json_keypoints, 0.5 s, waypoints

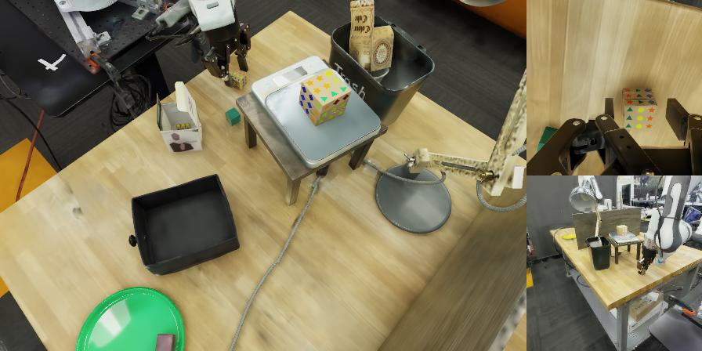R 428 69 28, 20 3 -98, -13 99 0, 53. Camera 852 -312 618, -30 34 -89, 75 66 0
{"arm": {"points": [404.2, 65.5, 145.3, 433.1, 32.4, 27.7, 423.4, 105.1, 27.8]}}

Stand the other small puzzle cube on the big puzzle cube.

{"arm": {"points": [406.2, 64.4, 141.3, 432.7, 51.3, 23.8, 428.1, 84.5, 23.9]}}
